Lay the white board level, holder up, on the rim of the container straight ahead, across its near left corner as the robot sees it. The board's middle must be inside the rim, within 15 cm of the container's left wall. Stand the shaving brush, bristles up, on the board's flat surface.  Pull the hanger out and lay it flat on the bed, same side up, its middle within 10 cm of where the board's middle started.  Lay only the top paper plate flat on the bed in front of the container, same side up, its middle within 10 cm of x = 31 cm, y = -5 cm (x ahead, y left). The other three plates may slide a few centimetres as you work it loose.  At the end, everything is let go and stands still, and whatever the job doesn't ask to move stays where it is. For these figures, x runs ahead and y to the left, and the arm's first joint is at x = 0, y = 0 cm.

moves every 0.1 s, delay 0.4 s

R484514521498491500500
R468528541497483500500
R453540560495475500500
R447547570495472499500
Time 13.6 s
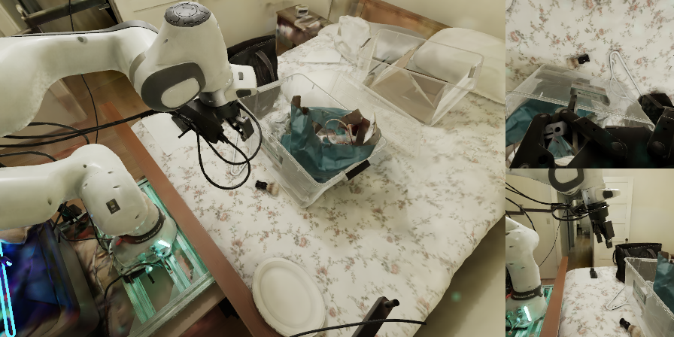C555 R485624369514597520423498563088e377552287

R446549571495470499500
R447549571496469500500
R448548570495469501500
R449548571495469501500
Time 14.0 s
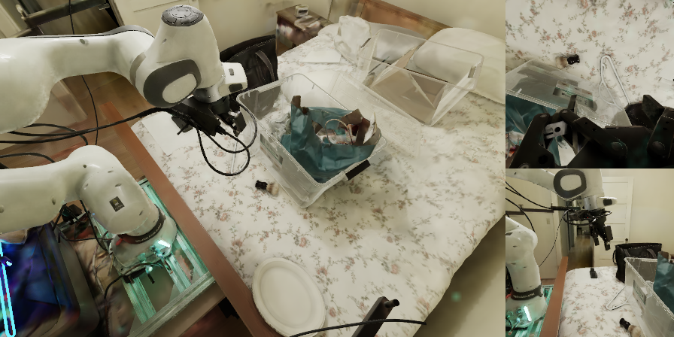C555 R476631380511598518414500550088e382550287

R449548572495469501500
R450548575494469501500
R450549576494470501500
R451550577494470502500
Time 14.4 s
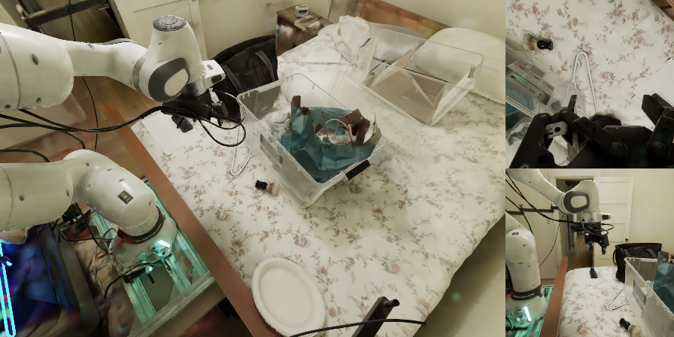C555 R459645400507599515402504521088e394543294

R452552577495472502500
R455554576495473501500
R458555574495475501500
R460557573495477500500
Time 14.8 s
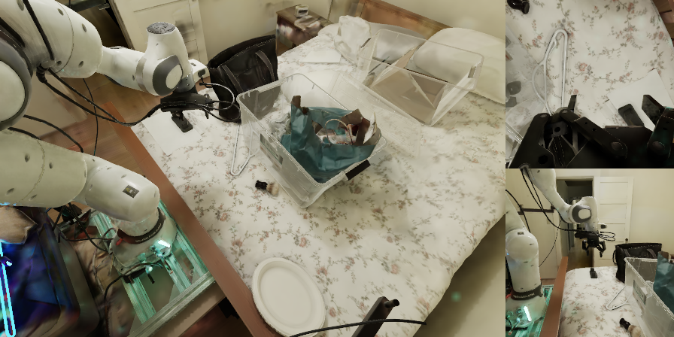C555 R443658419504599510401505490088e407537314

R463558571496479500500
R465560570497481500500
R468562568498484500500
R470564567498486500500
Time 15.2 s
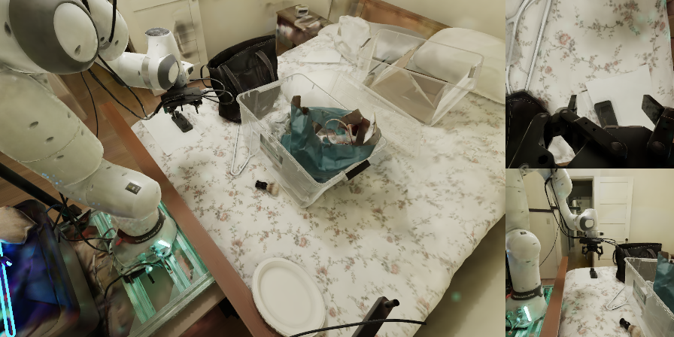C555 R428673438501600505407503464088e415539340

R472564566499488500500
R473565565499489500500
R483547549500492499500
R492529533500495499500
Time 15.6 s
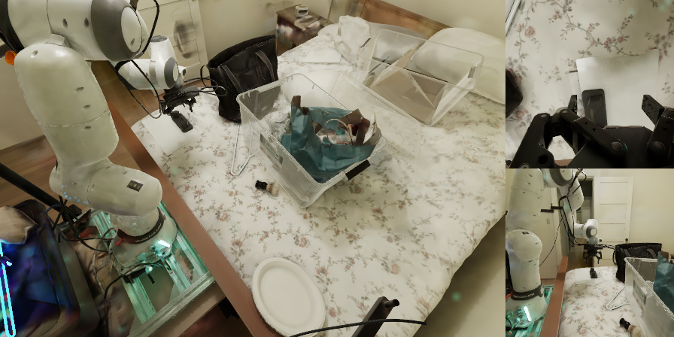C555 R417689456500600501415500447088e420549364

R501512519500498498500
R506500511501498497500
R507495506500498497500
R505495502500498497500
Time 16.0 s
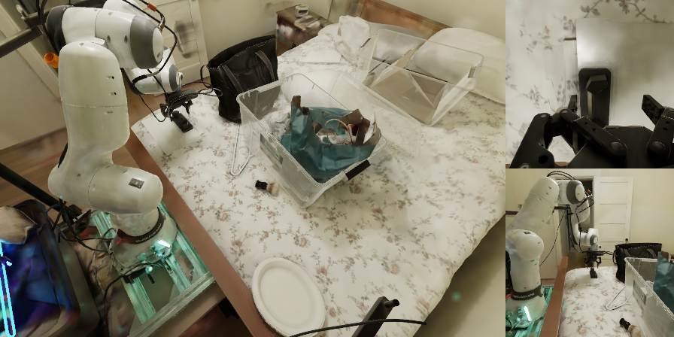C555 R408706470498600499421498439088e421563382

R503497499
R502498498
R501498497
R501498497
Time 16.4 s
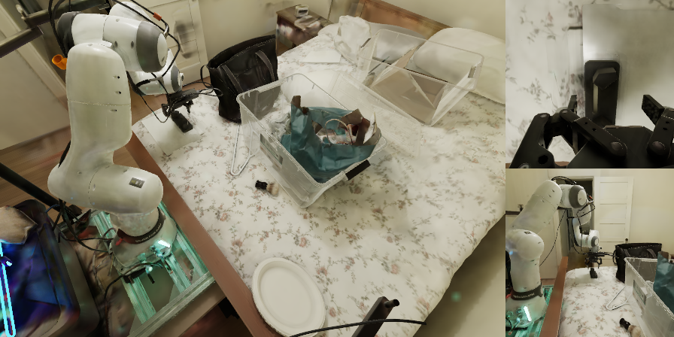C555 R409708474498600500421499438088e421567385

R501498498
R501498498
R501498498
R500499498
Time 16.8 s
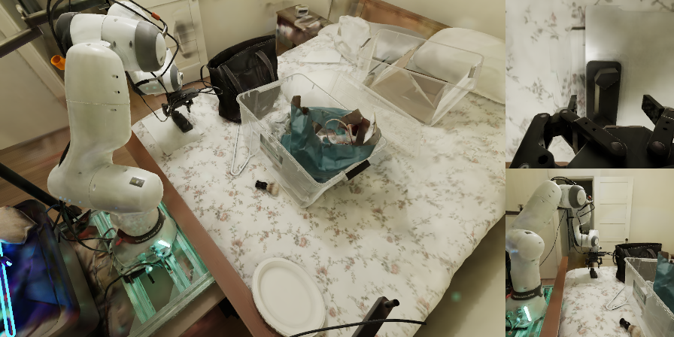C555 R409708474500600500422500437088e420567385

R500500498
R500500498
R500500498
hold
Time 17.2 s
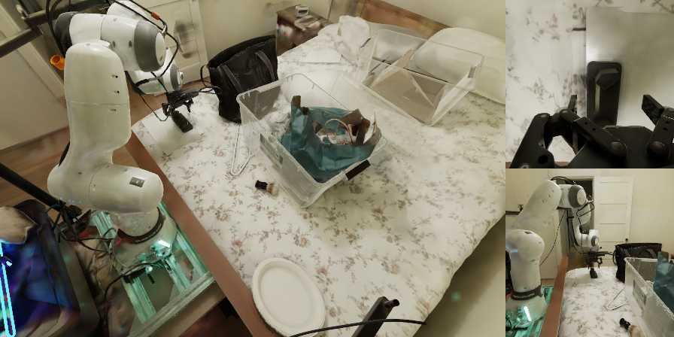C555 R409708474500600500422500437088e420567385

hold
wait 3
R494503509500501501500
R488506517500502501500
R487516518
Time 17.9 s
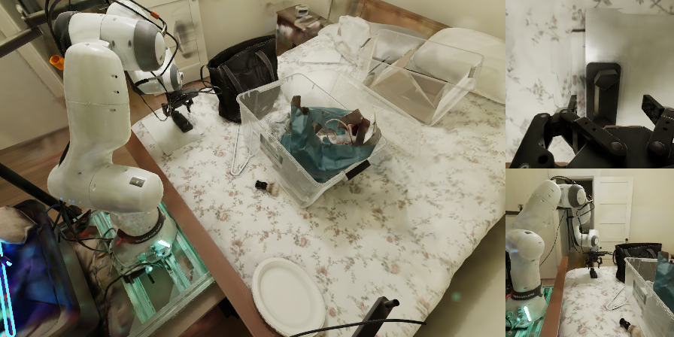C555 R409707474500600499422500437088e420567385

R486526518
R489535514
R493537512
R497535512
R498526514
R498522515503502500500
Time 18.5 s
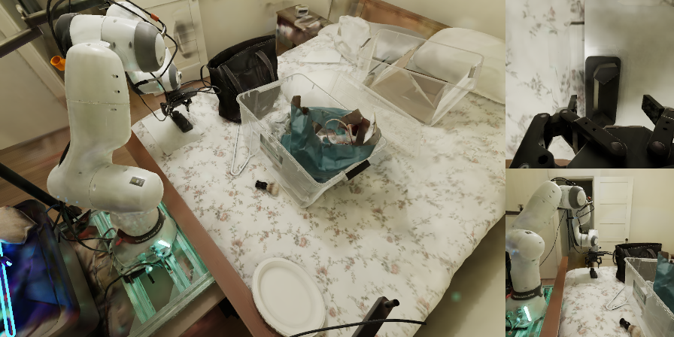C555 R407709476500600500422500437088e419569386

R497520514503502500500
R497519513503502500500
R497520513503502500500
R497520513
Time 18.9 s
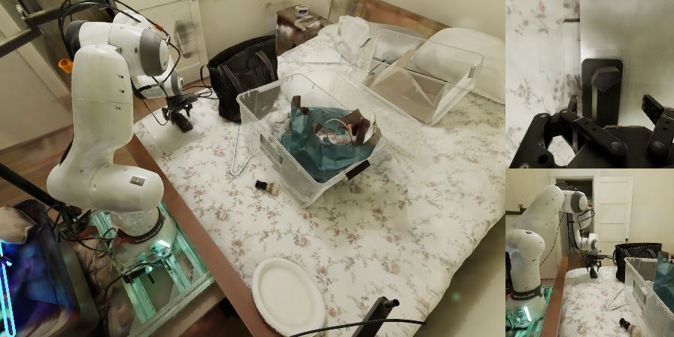C555 R406716475500600497422498437088e419574389

R497520512
R497518512
R497515512
R497513512
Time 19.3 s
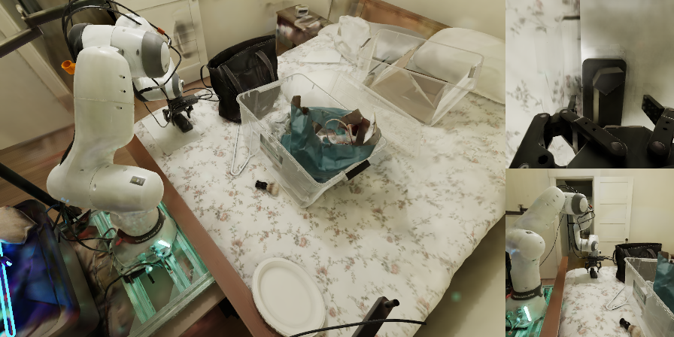C555 R406719476500600498422498438088e419576391

R497511512
R497510512
R497510512
R498510512
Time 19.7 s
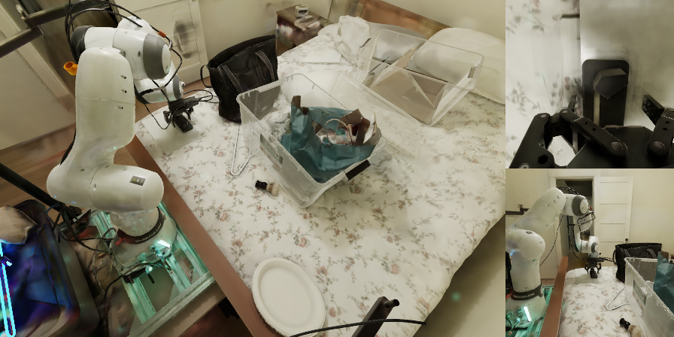C555 R406722476499600498422498438088e419577392

R498509509
R499507506
R499504504
hold
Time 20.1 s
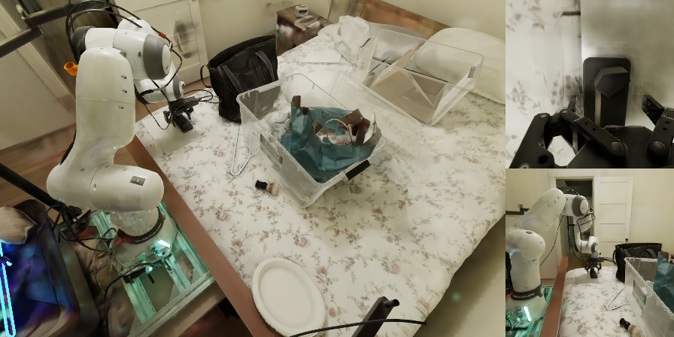C555 R406722477500600499421499438088e419578392

hold
R501497499
R501498498
R500498497
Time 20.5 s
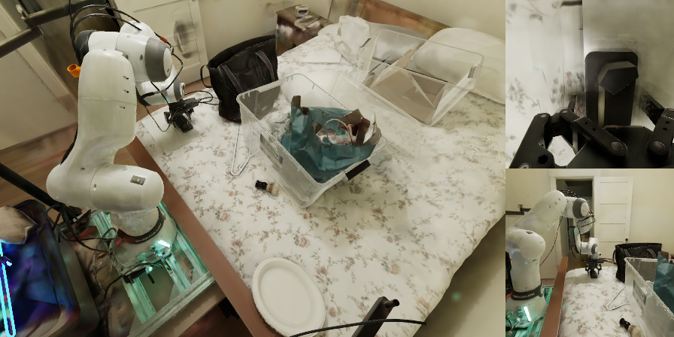C555 R406725479499600500421500439088e419580393

R500498497
R500498497
R500498497
R500498497
R500498497
R500498497
R500498497
R500498498
R500498498
R500498499
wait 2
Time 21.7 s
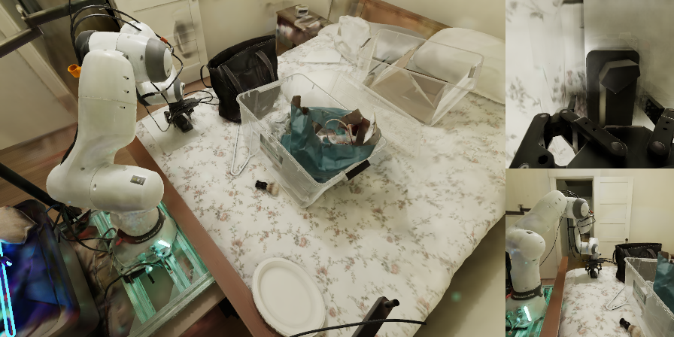C555 R406725479500600500421500439088e418581394

hold
hold
hold
R500501500499500500460
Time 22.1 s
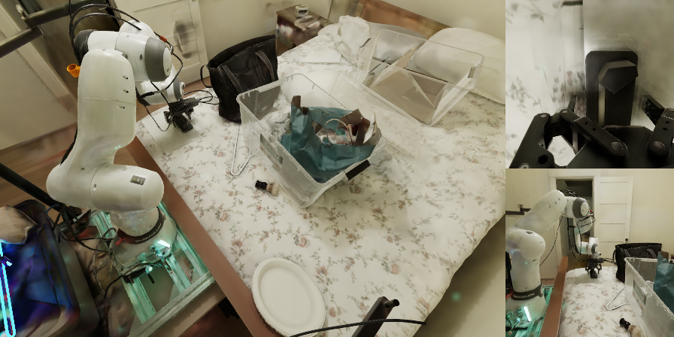C555 R406724479500600500421500439088e418580393

R500501500499500500460
R500501500499500500460
R500501500499500500460
R500501500499500500460
R500501500499500500460
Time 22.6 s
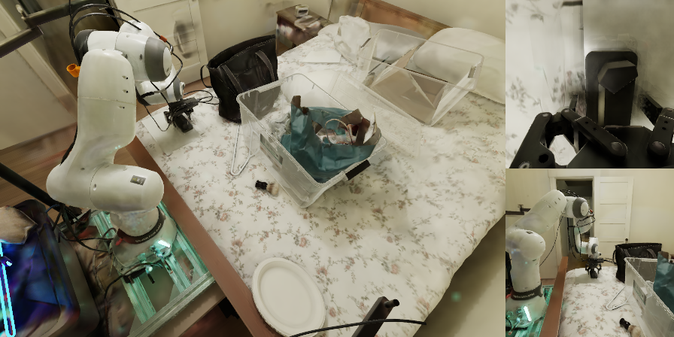C555 R406724479500600500421500439081e418580393

R500501500499500500460
R500501500499500500460
hold
hold
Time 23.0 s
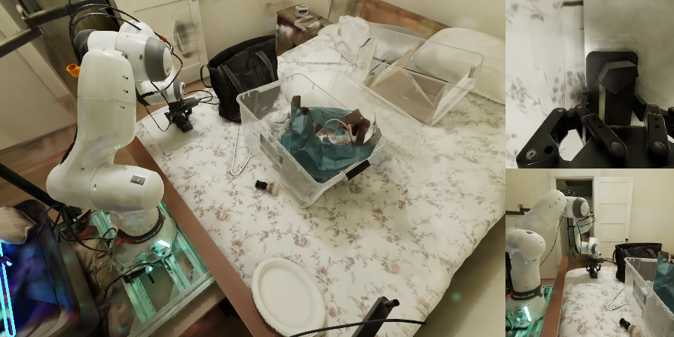C555 R406724479500600500421500439061e418580393

hold
hold
R500481498
R501460494
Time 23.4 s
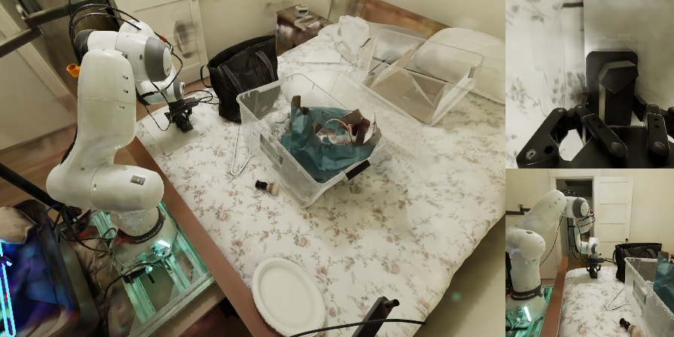C555 R406724479500600499421500439061e418580393

R512442481
R521427469
R533420453
R541419441
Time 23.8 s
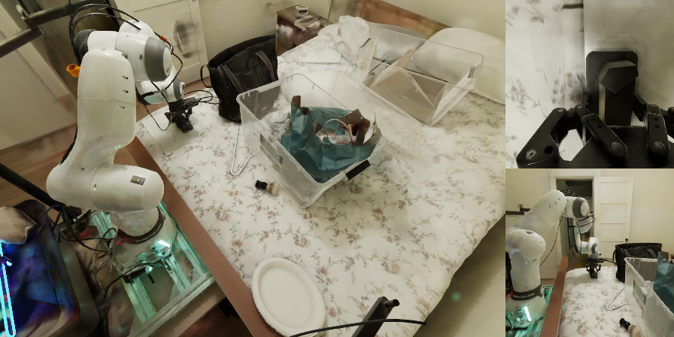C555 R406723478500600499421499439061e419579392

R543421434
R542423431
R540424432502500501490
R538425433
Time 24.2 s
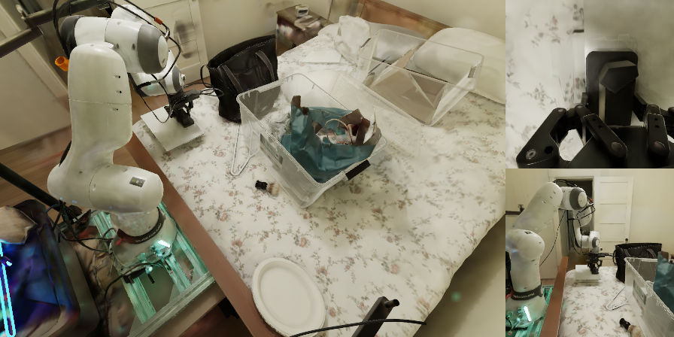C555 R412708473501600498420500439061e421567384

R538425435
R538425436503500501490
R539427439503500500490
R540429442504500500490
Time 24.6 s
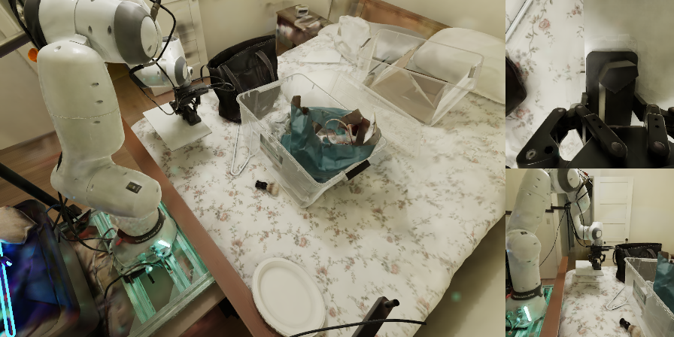C555 R427689457500600497420499440061e423551366

R543436454504499500490
R545442464504499500490
R548452481504499501490
R551461495504499501490
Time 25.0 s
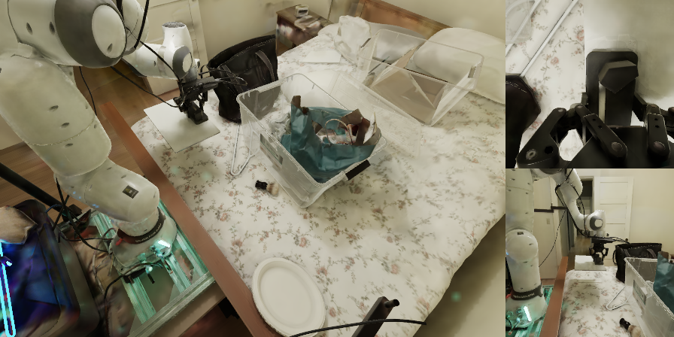C555 R439671440500600496419498441061e419540346

R555471513504499501490
R559478527504499501490
R564485541503499501490
R568492551
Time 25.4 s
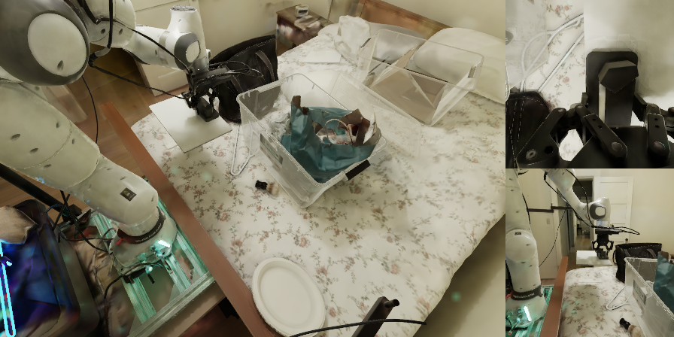C555 R454656429501600496419499441061e415537332

R572496557
R574499559
R576499560
R577498560
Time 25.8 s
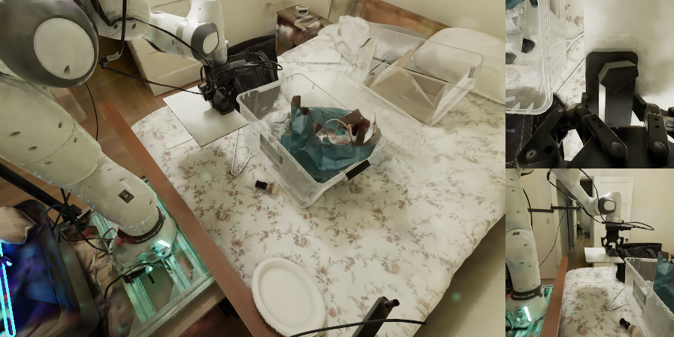C555 R470650433500600499419500442061e419538335

R573500557
R569502555
R558512547
R548519541
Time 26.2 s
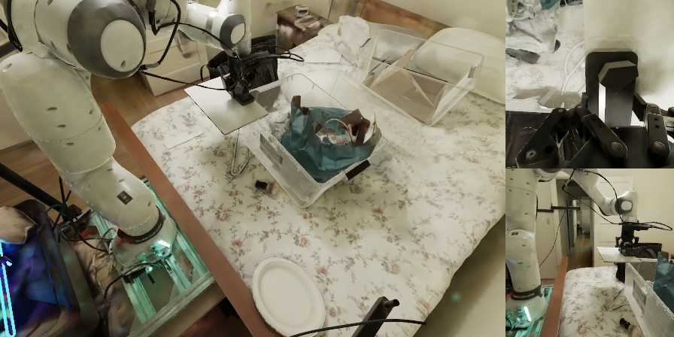C555 R489650446499600499418499442061e431544350

R533515529
R521507520
R514498513502498499490
R510491508502498499490
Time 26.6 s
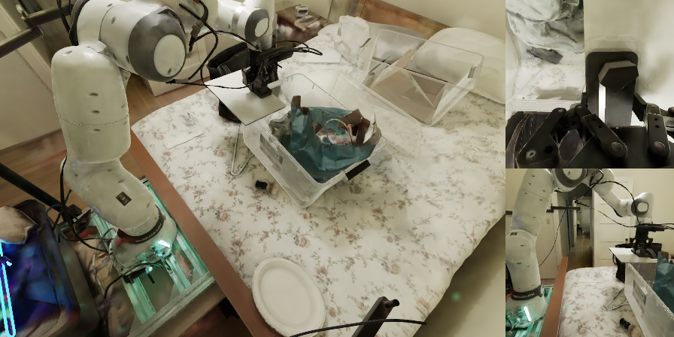C555 R506653459499600499418498442061e442554362

R507490504
R504494501
hold
R499503498
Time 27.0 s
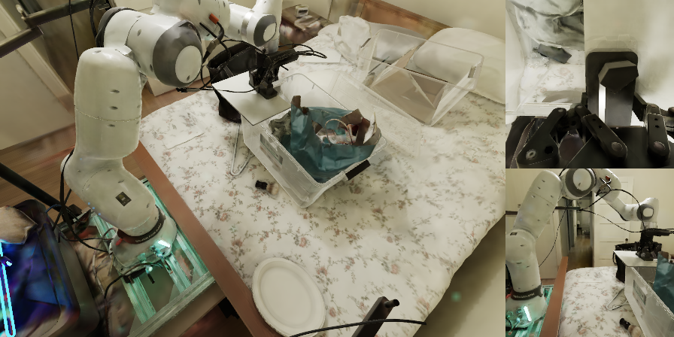C555 R511658464499600499419498442061e447561368

R498504498
R498503498
R498503499
R498501499
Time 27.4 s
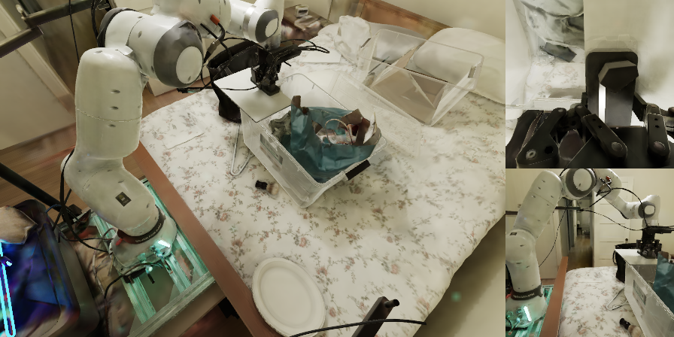C555 R513655465500600500419500441061e447561368

hold
hold
hold
hold
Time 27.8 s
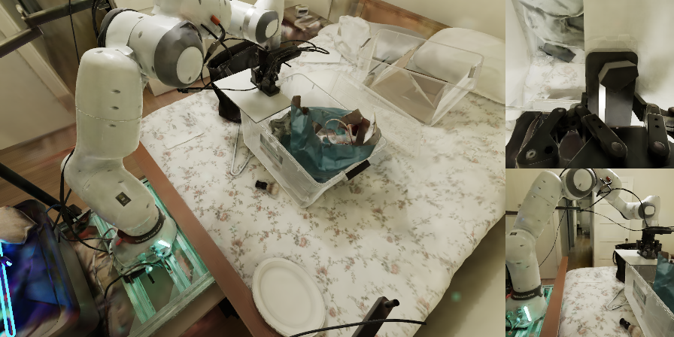C555 R513656465500600499419499441061e448561369

hold
R499502500
R499505500
R499506500
R500507501
R501508502
R501507502
R501509503
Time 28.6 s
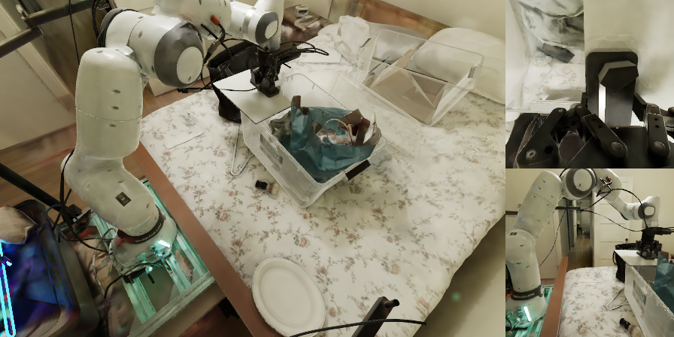C555 R513657464499600499419499441061e448561369

R502510503
R502509503
R502511504
R503512504
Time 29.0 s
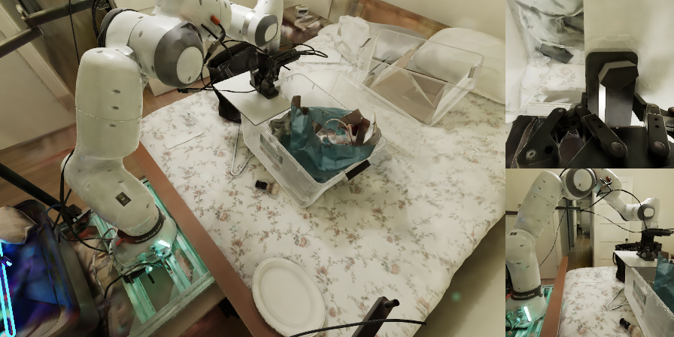C555 R512658464499600499419499441061e448561369

R503511504
R503511504
R503512504
R503513504
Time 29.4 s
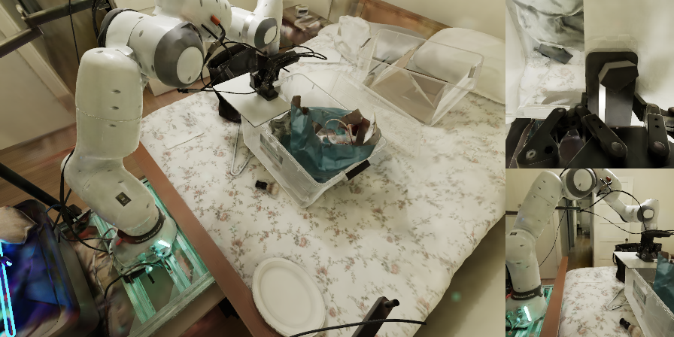C555 R512660464499600499420499441061e448561369

R503516504
R503519504
R500500500500500500490
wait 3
R500500500500500500519
R500500500500500500519
R500500500500500500519
R500501500500500500512
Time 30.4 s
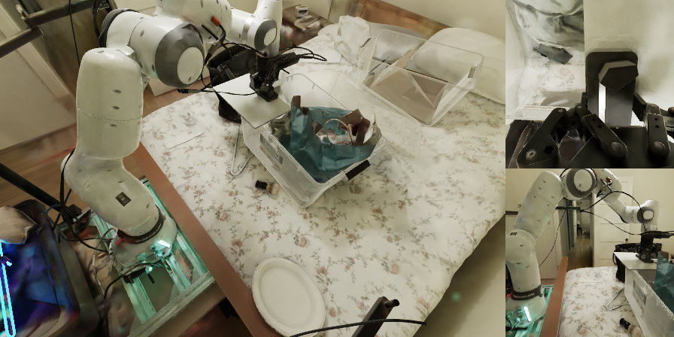C555 R512661464499600499420499441061e448561369

R500504499
R500505498
R500505498
R500505499
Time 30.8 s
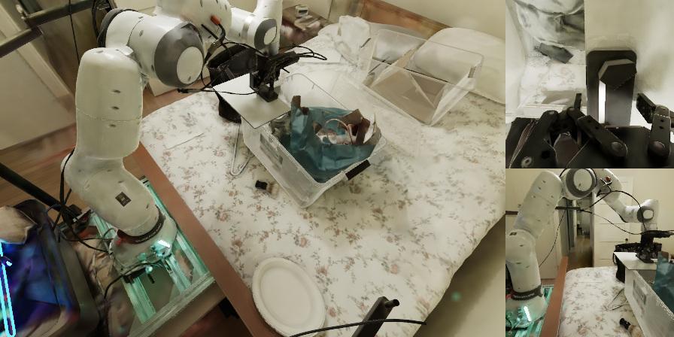C555 R512660464499600500420499441078e448561368

R500504500
R501503501
R501502502
R501501502
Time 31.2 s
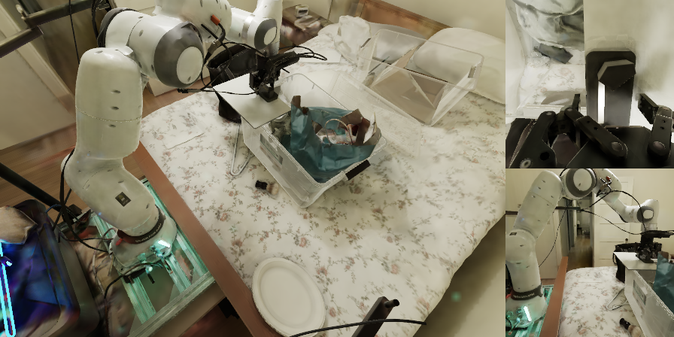C555 R512661463499600499420499441080e448561368

R501479502
R501456502
R493444493500502500500
R484439482501504500500
R466454462502510500500
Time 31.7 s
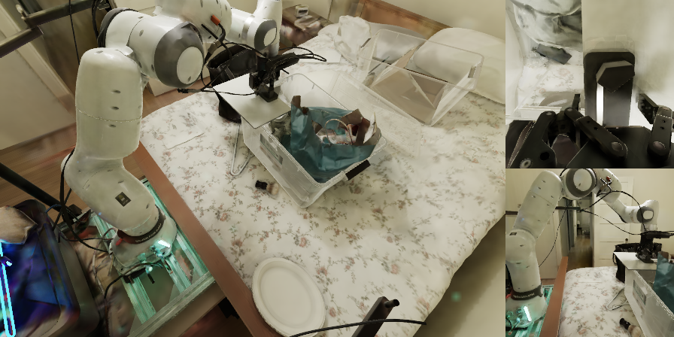C555 R512661463499600499420498441080e447561368

R449471444503515501500
R434487429503518501500
R426495422506520501500
R422498417507521500500
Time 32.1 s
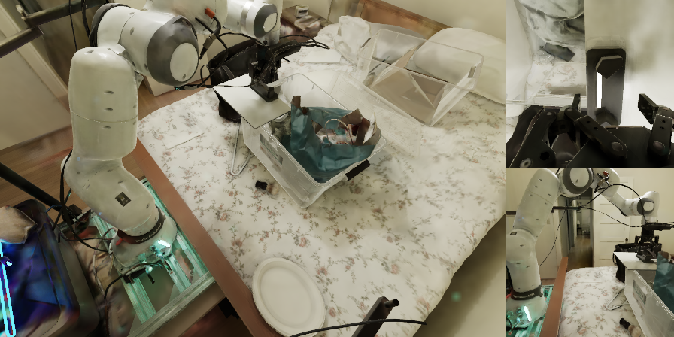C555 R511648463501600501419501442080e444557364

R420498415508522500500
R422499416508522499500
R425500419509522499500
R434509429509521499500
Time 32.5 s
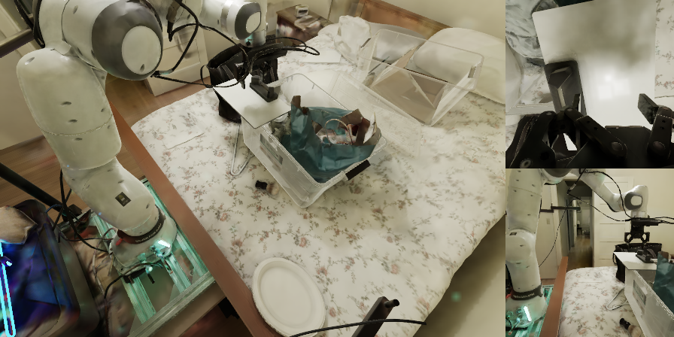C555 R497644447501600502411502454080e433544349

R443516438510520499500
R457530451509518499492
R468540462509517499492
R481554476508516500484
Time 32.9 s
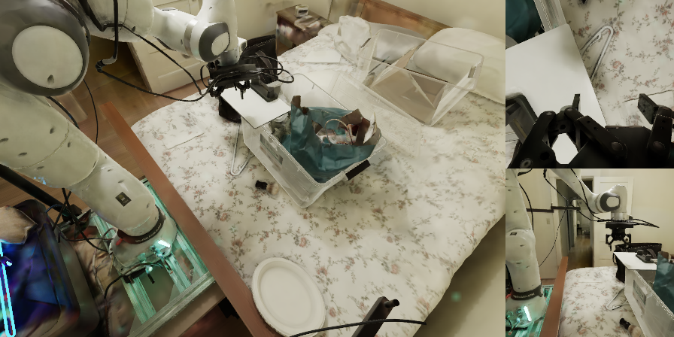C555 R476645425503600505404504473080e416537328

R491564486507515500490
R501573495506514501483
R509581502505513501491
R515585508504512502484
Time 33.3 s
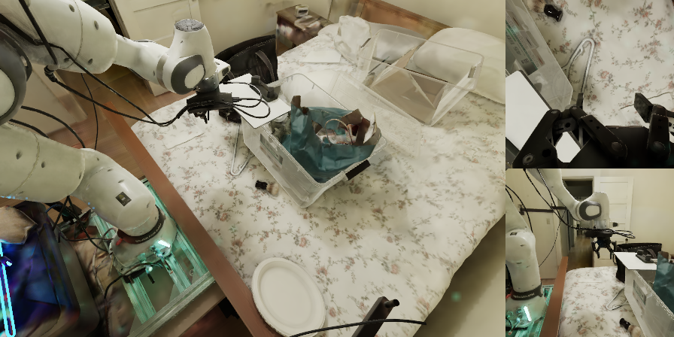C555 R465656410507599510401508488070e405536315

R518587512503511502491
R521584518502509502486
R523581523501507502493
R527577528501505502489
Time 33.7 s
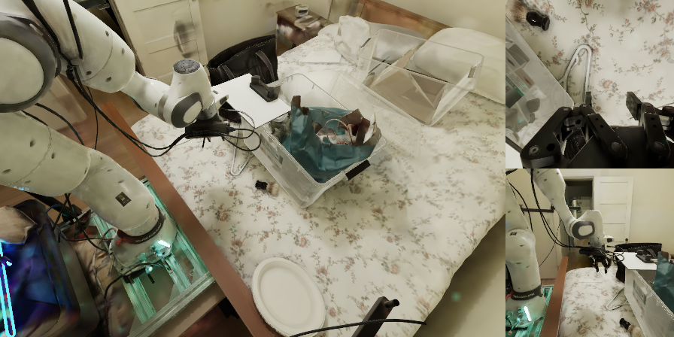C555 R464676406510598515400510499051e412537324

R529575531500504501494
R524554526
R518535519
R513516513
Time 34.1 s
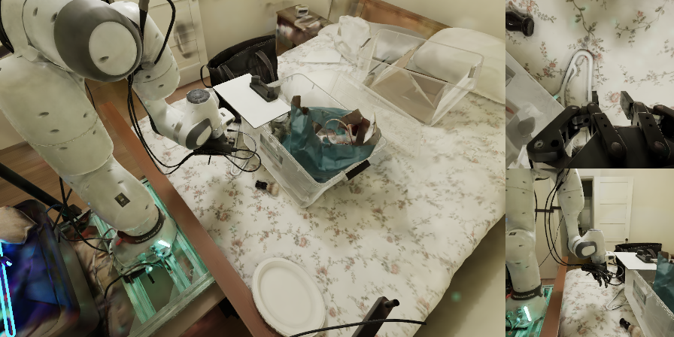C555 R467699408509598517401508506035e431543347

R511504509
R509499506
R509498504
R506499503
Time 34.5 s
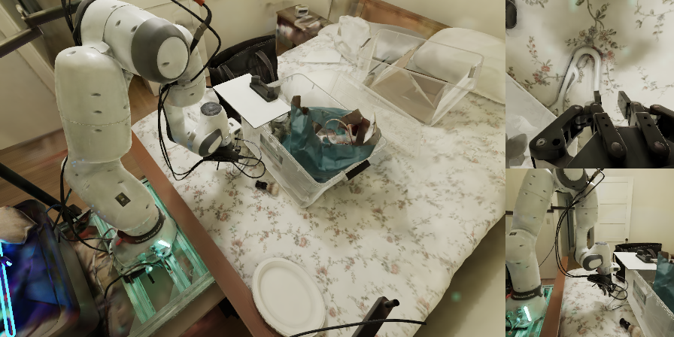C555 R471715413507598516400506507030e443554362

R504499502
hold
hold
hold
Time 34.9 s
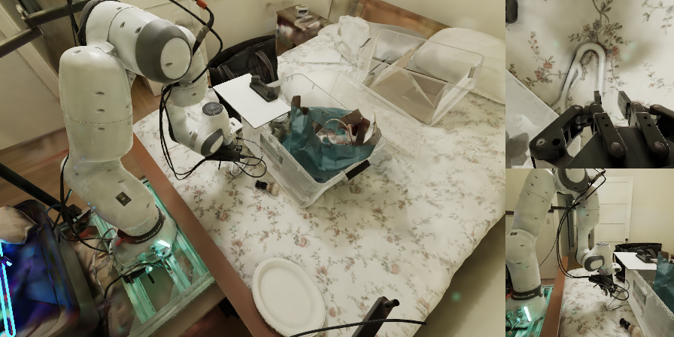C555 R473715415508598516401507508030e443555364

hold
R500504500
R500507500
R500507500
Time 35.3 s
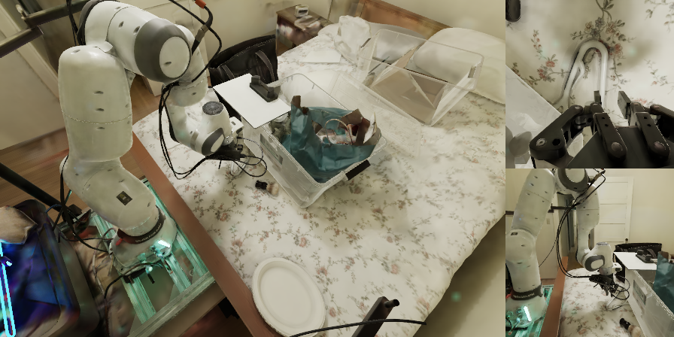C555 R474715415509598516401508509030e443555364

R501509501
R502510502
R502508502
R502509503
R502509503
R502508502
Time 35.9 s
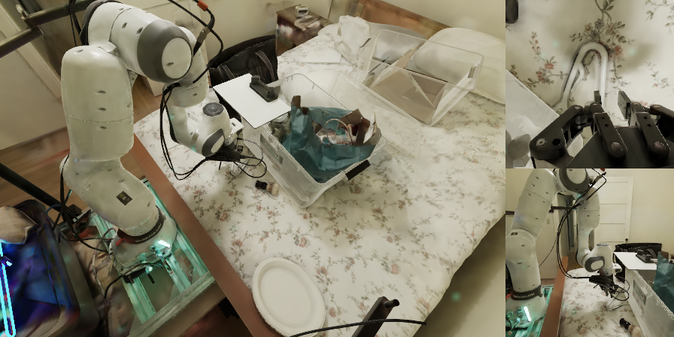C555 R474716415509598516401508509030e444556365

R502509502
R502510502
R501508502
R501509503
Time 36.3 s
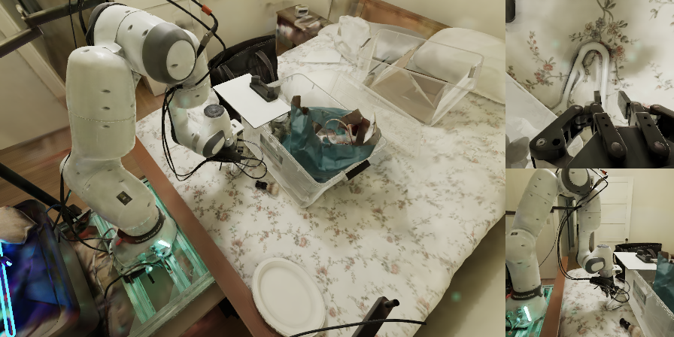C555 R474718415509598516401508509030e445558366

R501509503
R501508503
R501509503
R502510503
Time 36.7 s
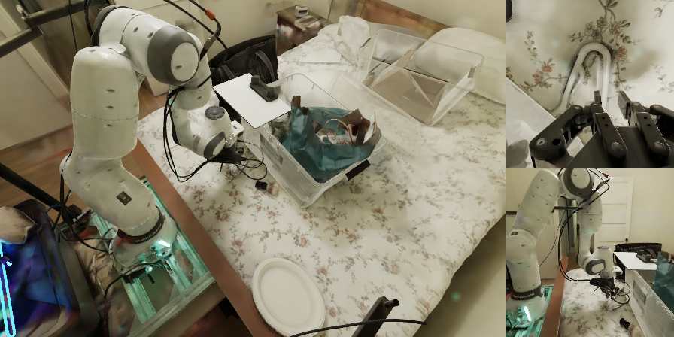C555 R474720415509598516401507509030e446560368

R502508502
R502509502
R501510502
R501508502
